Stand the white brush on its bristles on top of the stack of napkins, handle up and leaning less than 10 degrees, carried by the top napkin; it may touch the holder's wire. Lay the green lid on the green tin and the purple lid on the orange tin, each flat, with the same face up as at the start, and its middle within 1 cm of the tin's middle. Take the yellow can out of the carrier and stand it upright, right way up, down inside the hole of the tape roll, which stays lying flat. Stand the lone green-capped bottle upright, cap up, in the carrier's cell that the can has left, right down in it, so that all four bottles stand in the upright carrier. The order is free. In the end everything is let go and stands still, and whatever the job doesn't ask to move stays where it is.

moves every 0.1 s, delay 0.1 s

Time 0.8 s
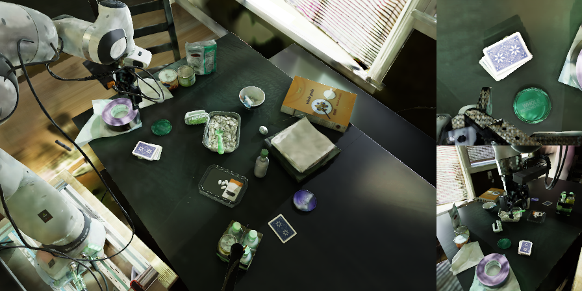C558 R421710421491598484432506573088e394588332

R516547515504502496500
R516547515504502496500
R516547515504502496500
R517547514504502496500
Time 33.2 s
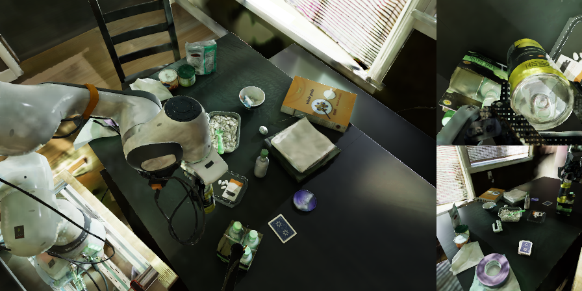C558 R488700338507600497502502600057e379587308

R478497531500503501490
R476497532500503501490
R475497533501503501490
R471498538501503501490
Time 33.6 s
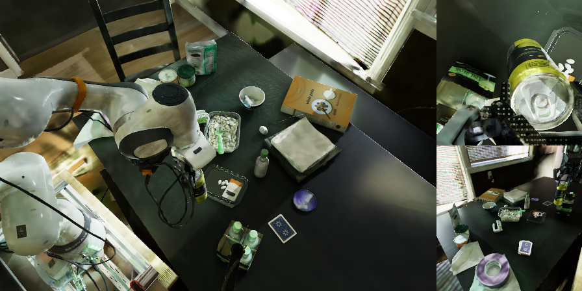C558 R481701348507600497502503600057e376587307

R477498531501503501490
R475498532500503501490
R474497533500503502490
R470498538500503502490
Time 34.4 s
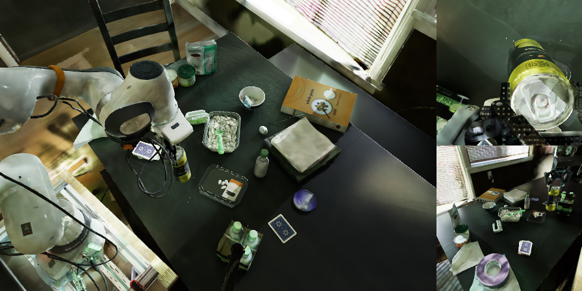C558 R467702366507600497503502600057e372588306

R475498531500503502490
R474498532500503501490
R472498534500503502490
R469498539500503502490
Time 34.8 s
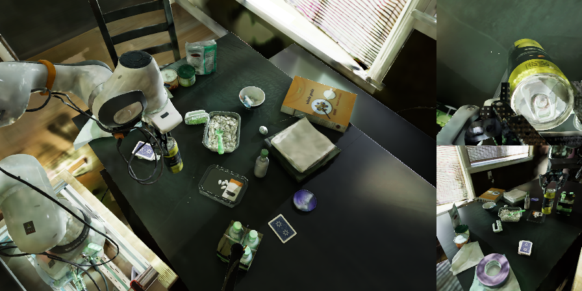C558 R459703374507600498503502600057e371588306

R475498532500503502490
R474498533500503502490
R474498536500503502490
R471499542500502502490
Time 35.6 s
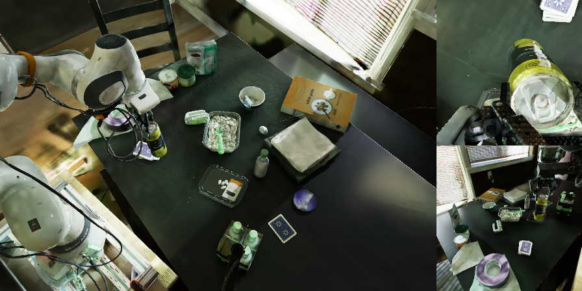C558 R444703390508600498503502600057e371588306

R477500541500503503490
R476501543500502503490
R474501545501503503490
R470502550501503504490
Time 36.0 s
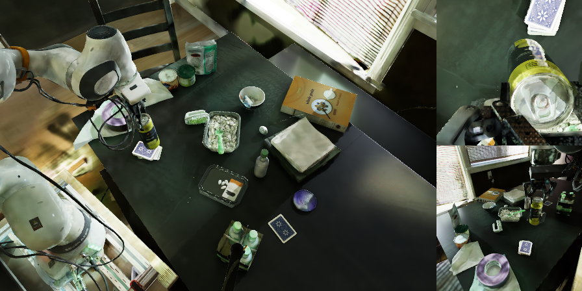C558 R436704398507600498503502600057e372588309

R476501543501503503490
R475502545501502503490
R473503547501502503490
R469503552501502503490
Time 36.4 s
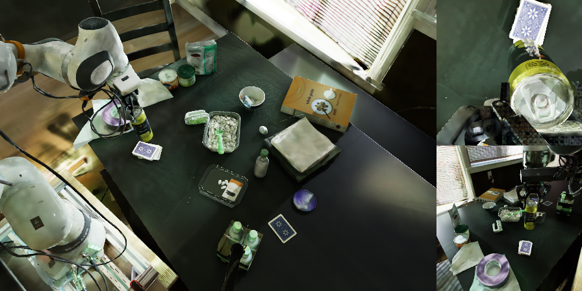C558 R429704407507600498503502600057e375587313

R475503544501502503490
R474504545501502503490
R474504546501503503490
R471505551501503503490
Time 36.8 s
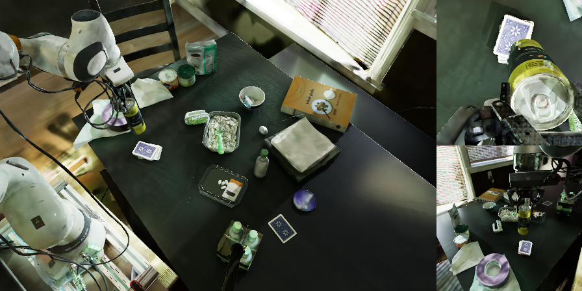C558 R422705415506600498503502600057e378587317

R476504544501502502490
R476505545
R475506546
R472507550
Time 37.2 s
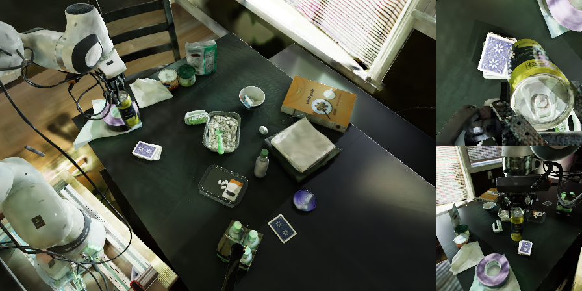C558 R413706425505600499504501600057e382587323

R477507543
R476509545
R475511546501502502490
R471513550501502502490
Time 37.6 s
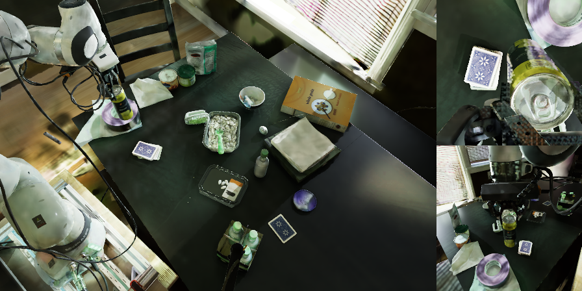C558 R406708434505600499503501600057e387587330

R475511543501502502490
R476516542500502502490
R478518541500502502490
R479520540501502502490
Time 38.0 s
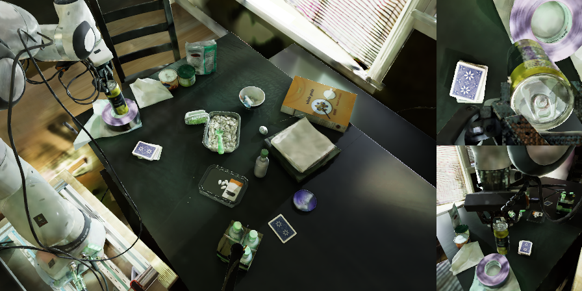C558 R400711442505600499503501600057e392589337

R480520538501502502490
R485515531501503502490
R488515526500503502490
R491514523
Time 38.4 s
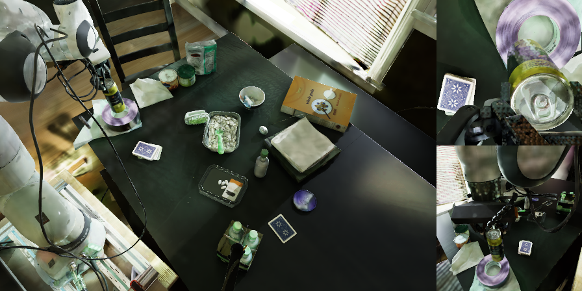C558 R395716448504600499503501600057e397592344

R493514521
R494514519
R495514518
R495513518
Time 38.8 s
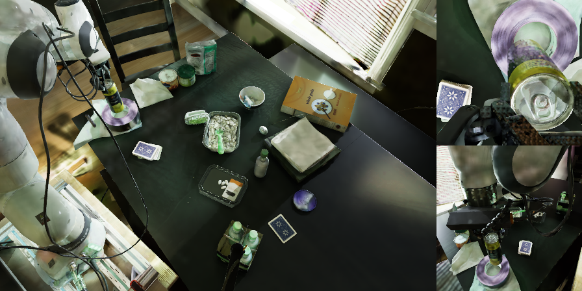C558 R393718450503600499504501600057e399593348

R495513518
R496512518
R497510516
R498507515
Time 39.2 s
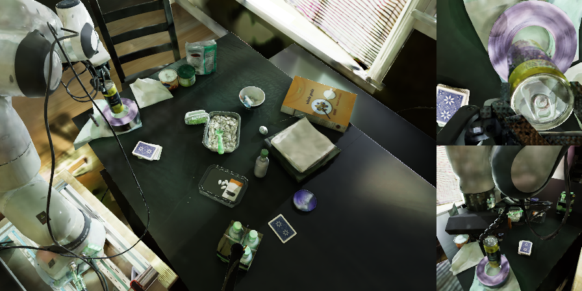C558 R392721451503600499503501600057e401594350

R499505514
R499504514
R499504513
R498505511
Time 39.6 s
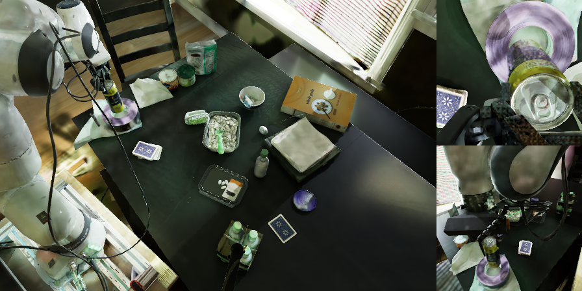C558 R392721452503600499504501600057e401595351

R498504508
R499503504
hold
hold
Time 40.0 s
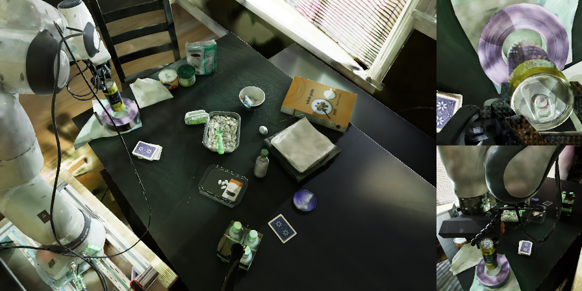C558 R391723455503600499506501600057e402597353

R501498499
R500498498
R500498498
R500498498
R501498498
R501498498
R501498498
R501498498
R501506497
R502513497500500501490
R501519497
R501523498
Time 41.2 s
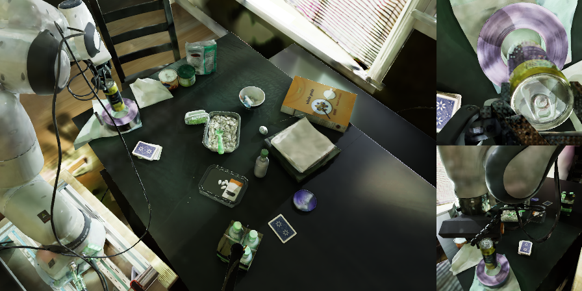C558 R392723455503600500506500600057e403597354

R499526499
R498527500
R497527500
R497527500
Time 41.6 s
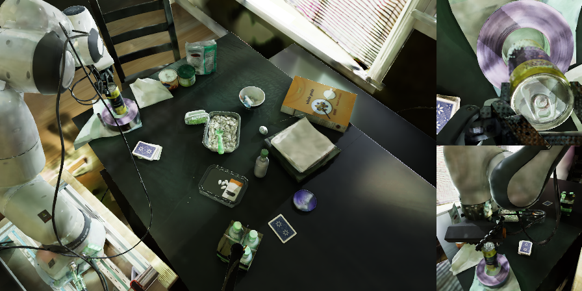C558 R392728454503600500505500600057e404598356

R497525501
R498523501
R498521501
R498516501
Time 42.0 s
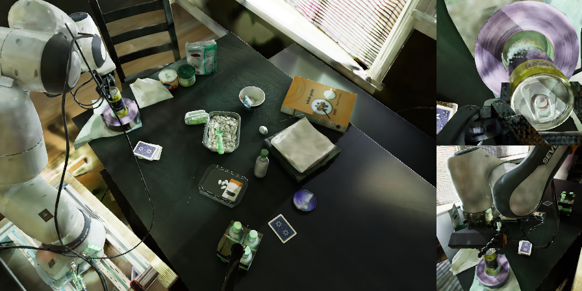C558 R392734454503600500505500600057e405600359

R498515501
R498515501
R498516501
R497516501
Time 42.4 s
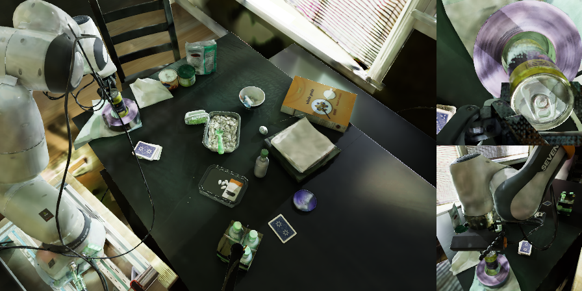C558 R392736454503600500505500600057e406601360

R497514501
R497511501
R498509501
R498508501
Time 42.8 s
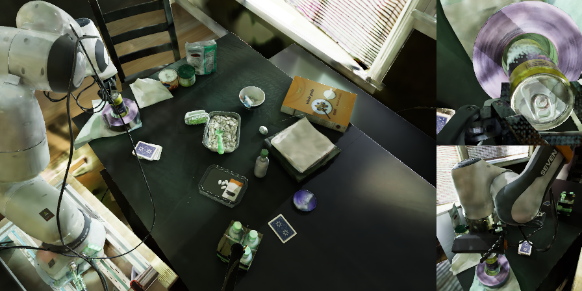C558 R392738454502600499505500600057e406602361

R498507501
R499505501
R499502501
hold
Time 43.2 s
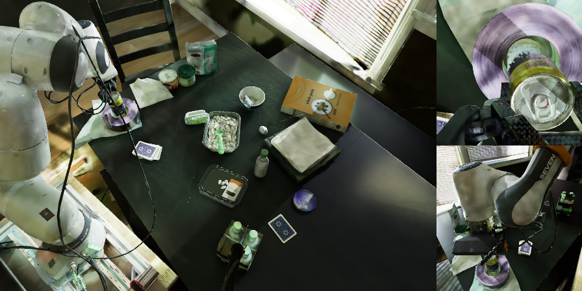C558 R392740454502600499506501600057e407603362

R500499502
hold
hold
hold
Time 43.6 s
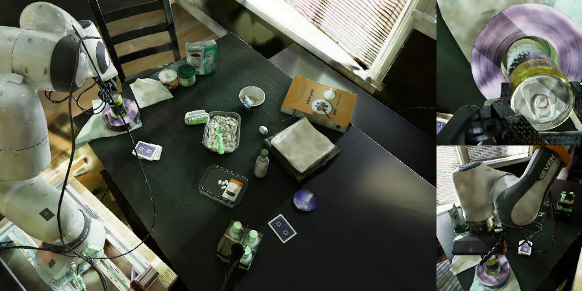C558 R392740455502600500506500600057e407603362

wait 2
R501500499500499500514
R501500499500499500514
R501500499500500500514
R500500499500500500508
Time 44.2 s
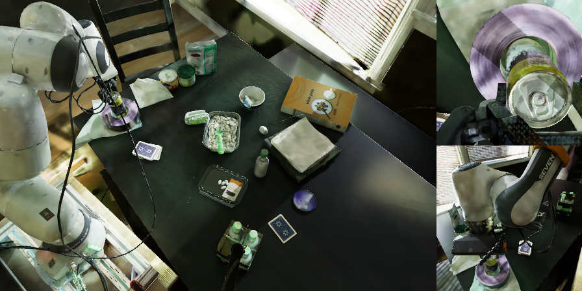C558 R392740455502600500506500600067e407603362

R500501497
R500501496
R500501496
R500501496
R500501496
R500501496
R500501497
hold
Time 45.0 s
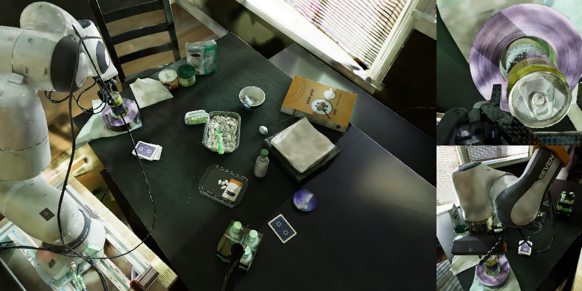C558 R392740455502600500506500600071e407603362

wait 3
R501487500
R501474500
R510461495
R519451488499501500500
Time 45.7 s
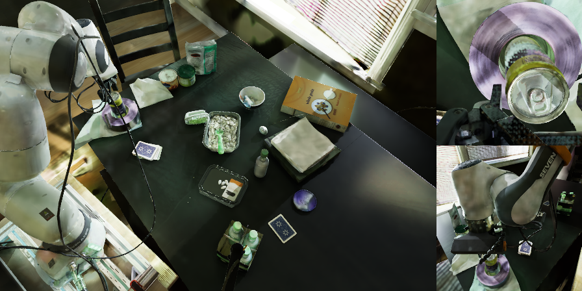C558 R392738455502600501506499600071e406602361

R530456479498502500478
R536466474497502500478
R538476470497502500480
R526486475497501501491
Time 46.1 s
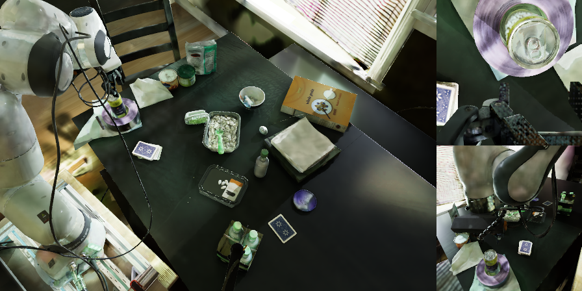C558 R402726453505600501509498600053e404597353

R525490476497501501500
R528491476497501501500
R534491474498502501500
R527492479
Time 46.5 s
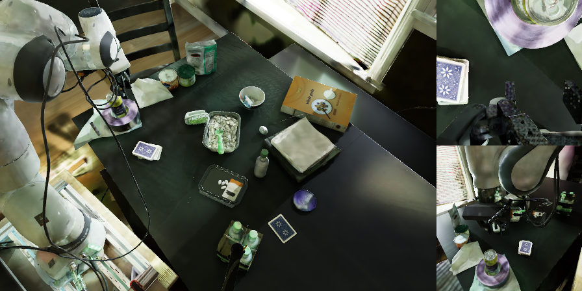C558 R411724448506600500511499599049e403594348

R529492478498502501500
R530493478
R535493477498502501500
R527494481
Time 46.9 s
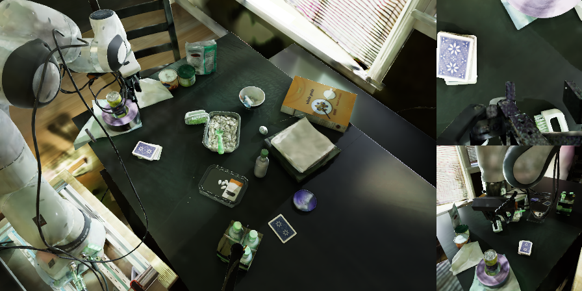C558 R421723443507600499514500599049e403592345

R528494481499502502500
R529495480499502502500
R534495478499502501500
R527495482
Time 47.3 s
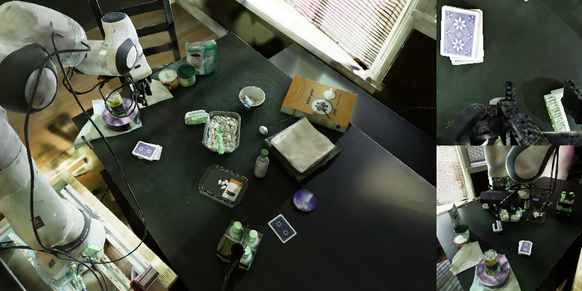C558 R434722437508600498518500598049e404592342

R528495482499501501500
R529496482500501501500
R535496480500502501500
R527496483
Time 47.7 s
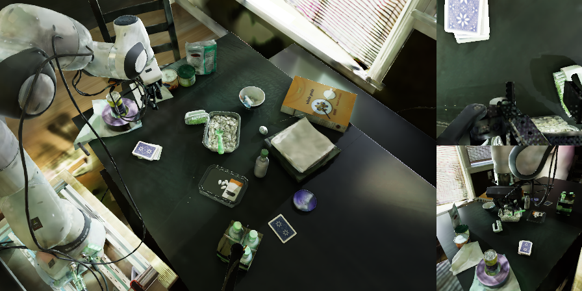C558 R443721432509600497521501598049e404591340

R529496484500501501500
R531497483500501501500
R536497482500501501500
R529497486
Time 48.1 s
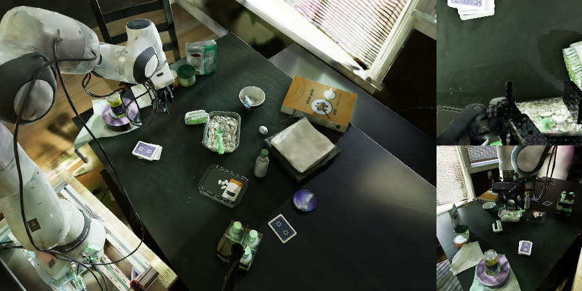C558 R453720427510599497524501597049e406591338

R531497486500501501500
R533497487500501500500
R539496485
R532496490501500500500
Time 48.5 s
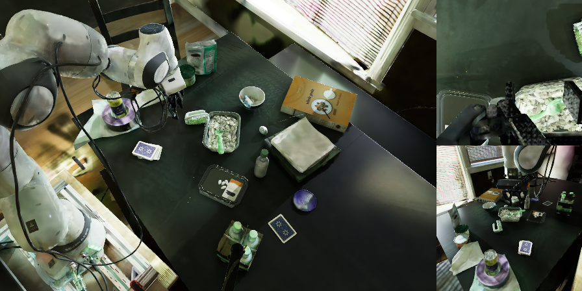C558 R464720420510599495528502596049e407591337

R535496489500500500500
R537497489500500499500
R543498488500501499500
R535499491
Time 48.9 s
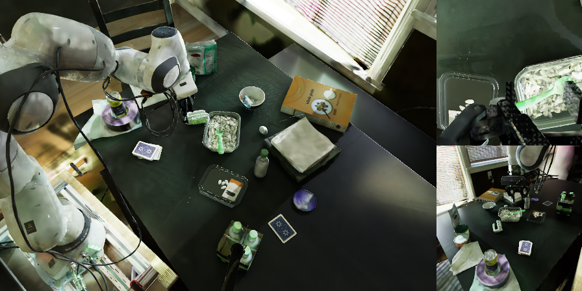C558 R473719416511599495530501595049e409591336

R538501491
R540502491499500500500
R546503489499500500500
R538504492
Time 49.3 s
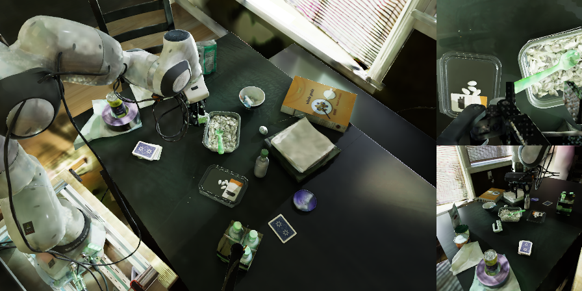C558 R483717411513599495533500594049e411591335

R539505491499500500500
R541505490499500500500
R546504488499500500500
R538504491
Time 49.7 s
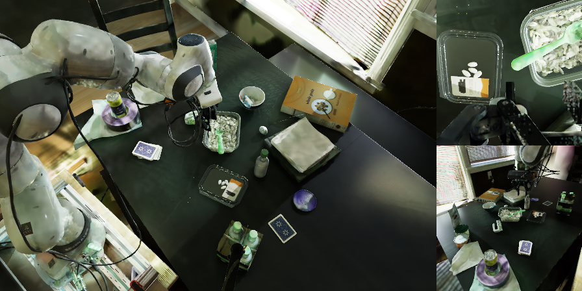C558 R493717406514599495536500593049e414592335

R540504490499500500500
R542505490499500500500
R546504487498501500500
R538505491
